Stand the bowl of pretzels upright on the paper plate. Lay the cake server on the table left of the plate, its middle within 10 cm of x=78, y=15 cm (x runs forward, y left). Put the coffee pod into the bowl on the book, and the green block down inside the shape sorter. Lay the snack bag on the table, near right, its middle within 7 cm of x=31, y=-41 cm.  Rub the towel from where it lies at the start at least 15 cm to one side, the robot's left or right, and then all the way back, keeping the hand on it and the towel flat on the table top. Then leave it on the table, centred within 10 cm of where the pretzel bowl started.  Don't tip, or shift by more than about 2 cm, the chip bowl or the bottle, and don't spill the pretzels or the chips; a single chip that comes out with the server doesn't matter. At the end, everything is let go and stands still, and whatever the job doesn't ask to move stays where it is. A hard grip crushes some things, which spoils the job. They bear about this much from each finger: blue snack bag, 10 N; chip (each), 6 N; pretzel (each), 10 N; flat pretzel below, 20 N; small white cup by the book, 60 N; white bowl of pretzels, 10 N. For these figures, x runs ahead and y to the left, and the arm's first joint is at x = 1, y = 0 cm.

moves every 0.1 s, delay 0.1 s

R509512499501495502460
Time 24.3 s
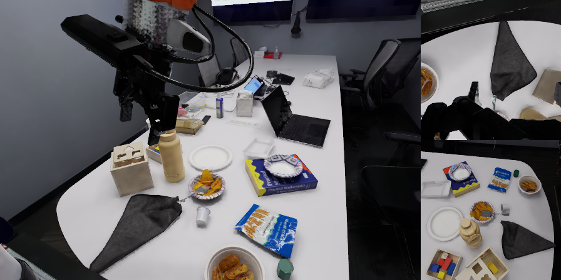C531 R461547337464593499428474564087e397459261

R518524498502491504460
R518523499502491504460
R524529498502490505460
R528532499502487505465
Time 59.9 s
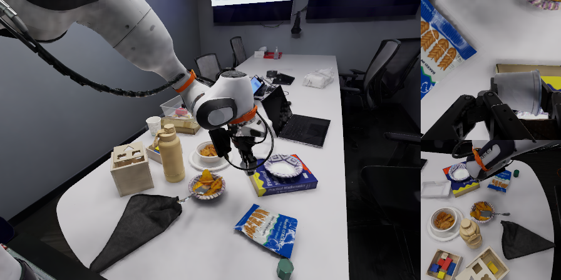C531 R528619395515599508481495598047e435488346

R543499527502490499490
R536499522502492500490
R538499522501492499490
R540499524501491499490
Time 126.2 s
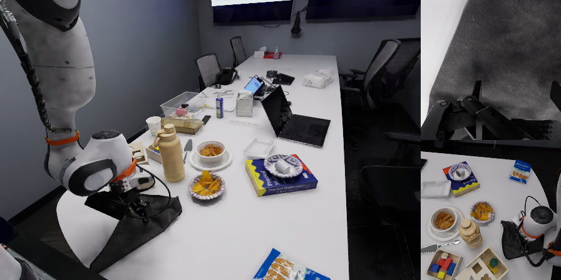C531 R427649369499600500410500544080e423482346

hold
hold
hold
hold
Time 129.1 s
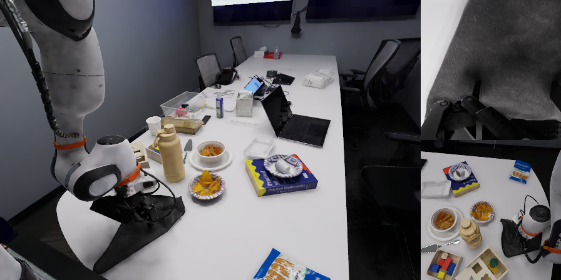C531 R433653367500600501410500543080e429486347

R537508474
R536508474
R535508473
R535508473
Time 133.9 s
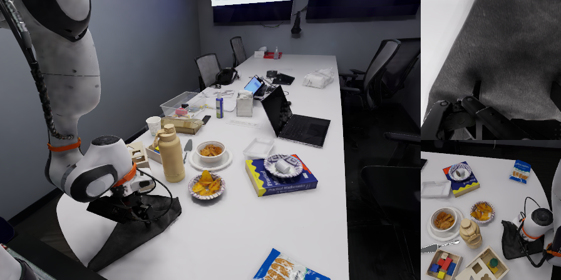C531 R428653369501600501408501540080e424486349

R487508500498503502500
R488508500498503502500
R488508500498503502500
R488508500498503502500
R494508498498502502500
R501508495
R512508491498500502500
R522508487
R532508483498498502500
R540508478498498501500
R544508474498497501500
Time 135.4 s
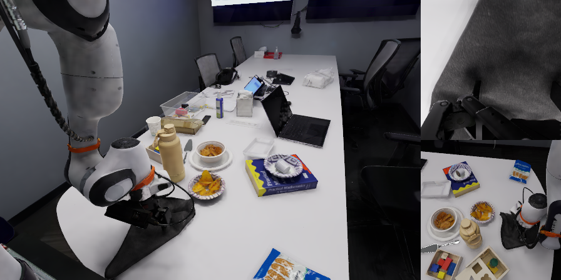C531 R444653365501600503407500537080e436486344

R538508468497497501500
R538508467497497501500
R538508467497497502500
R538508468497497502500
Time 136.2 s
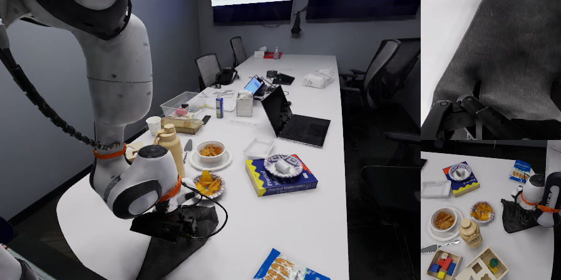C531 R465653353502600503405501532080e450486335

R538508472497497502500
R539508473497497502500
R539508473498497502500
R539508473498497502500
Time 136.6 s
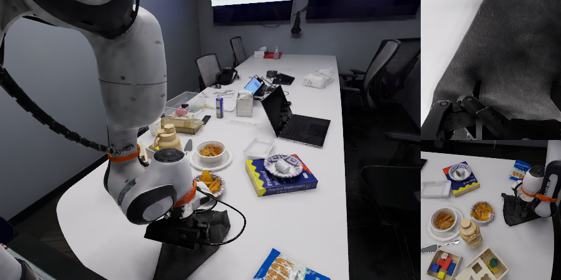C531 R477653347502600502404501529080e456486328

R538508473498497502500
R537509475498497502500
R535509478499497502500
R533509480499497502500
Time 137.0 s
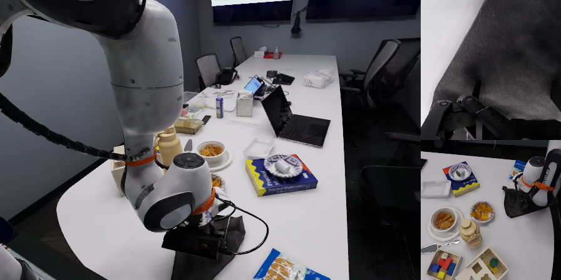C531 R487653341502600501404502528080e460486322

R531508481499496502500
R523508486499497502500
R519509488499497502500
R515509491499497502500
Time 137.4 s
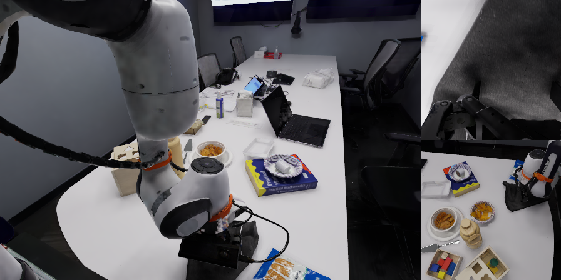C531 R496653336502600501403502526080e464487317

R513508492499497502500
R512508492500498502500
R510508493
R509508493
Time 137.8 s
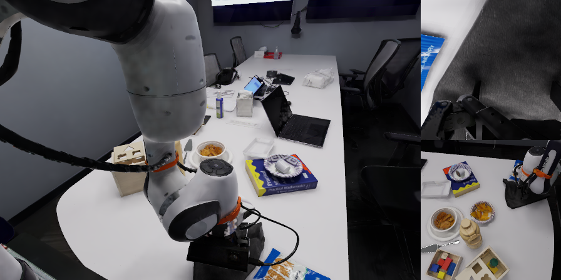C531 R501653334502600500403502525080e465487315

R508508494
R507508495500498502500
R507508496499498502500
R504508497499498502500
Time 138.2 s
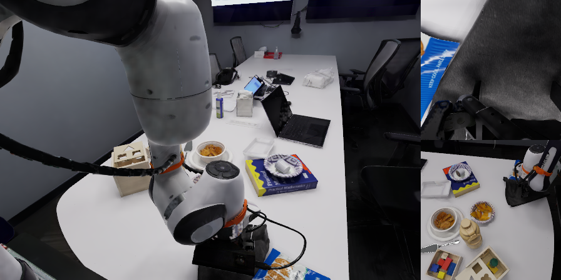C531 R504653332502600501403502524080e467487313

R502508498
R500508499
R500508499
R500508499
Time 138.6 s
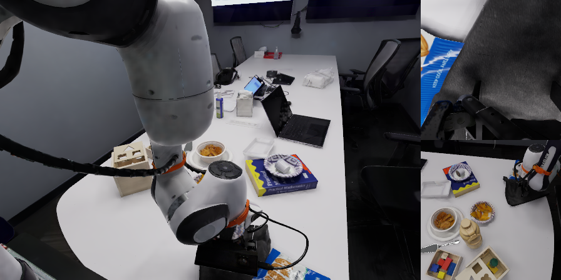C531 R504653332502600500403501524080e467488313

R499508498
R499508498
R499508498
R495508500
R492507502
R489507503
R486507504
R483507506
R483507506
R480507507
R477507508
R477507509
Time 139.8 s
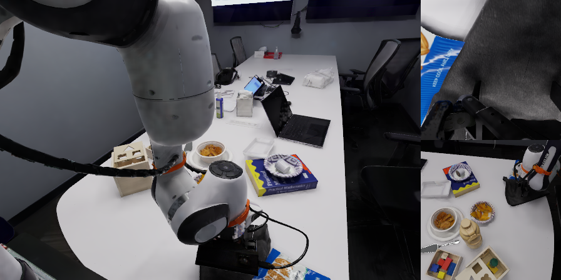C531 R505653332501600500403501523080e467488313

R477507508
R477508508
R478508507
R478507506
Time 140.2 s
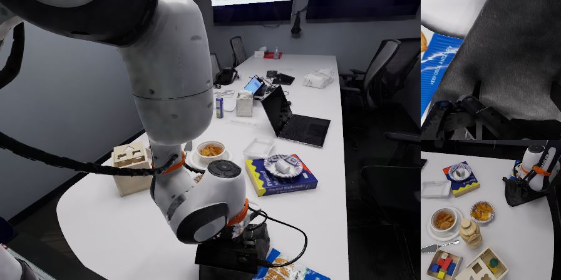C531 R504653333502600500402502522080e467488313

R478507506
R478507506
R478507506
R479507506
R479505505
R479502505
R479499505
R479495505
R478481505
R479466505
R477446505
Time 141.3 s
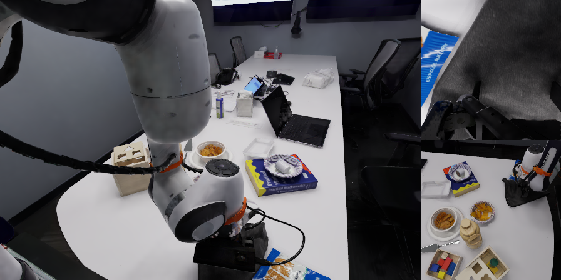C531 R503652333501600500402501521080e465486313

R476428504
R473417502
R475433499500503501500
R472433496500503501500
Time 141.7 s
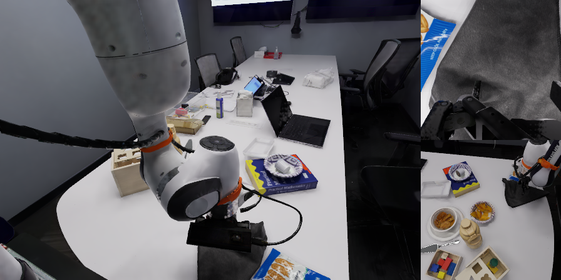C531 R500637336501600500402501520080e456475309

R469434496500503501500
R468429497
R471432496
R473439494
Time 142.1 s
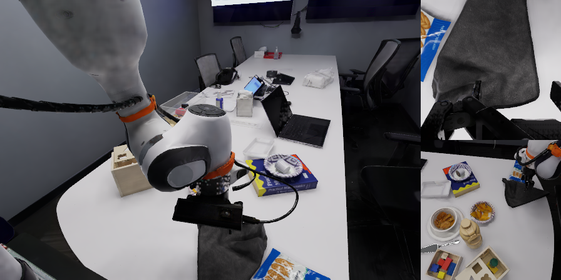C531 R495620338499600501403499522080e440463302

R479458492
R483475491
R487488492
R489495494
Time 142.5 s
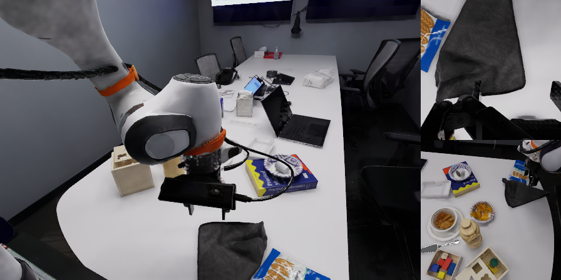C531 R491608337500600501402500522080e426457298

R491497495
R492496496
R494496497
R496495498
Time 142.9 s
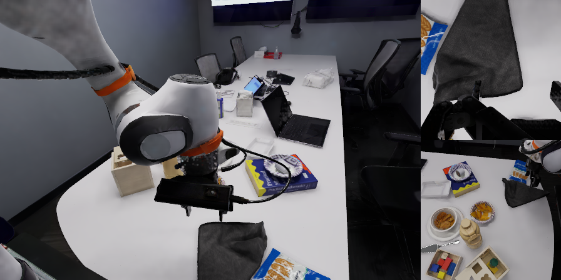C531 R489608337500600501403499522080e424457298

R498496499
R499498499
hold
hold
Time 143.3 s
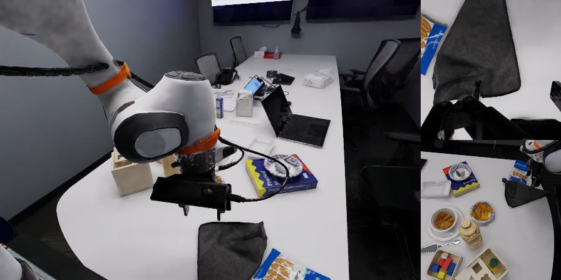C531 R488607336500600500403500523080e422456297

hold
R501501501
R501501501
R501501501
R501501501
R501501501
R501501501
R501501501
R501501501
R501501501
R501501501
R501501501
R501501501
R501501501
R501501501
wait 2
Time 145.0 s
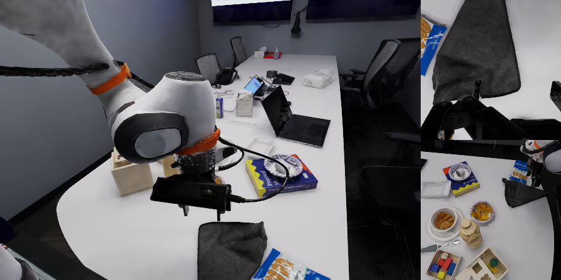C531 R488607336500600500403500523080e422456298

hold
hold
hold
hold
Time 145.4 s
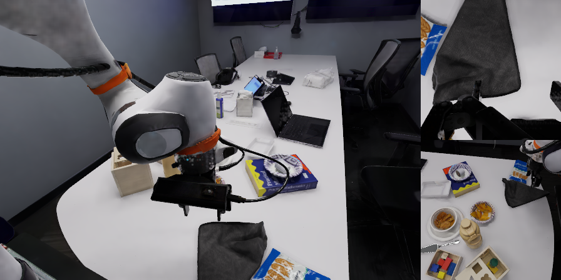C531 R488607336500600500403500523080e422456298

hold
hold
hold
hold
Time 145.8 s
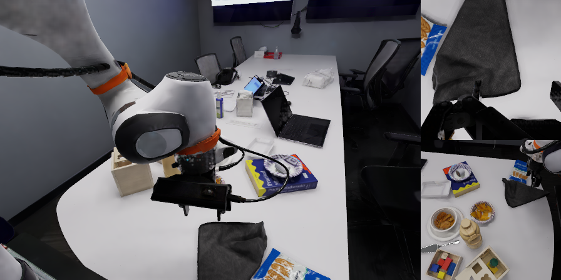C531 R488607336500600500403500523080e422456298

done
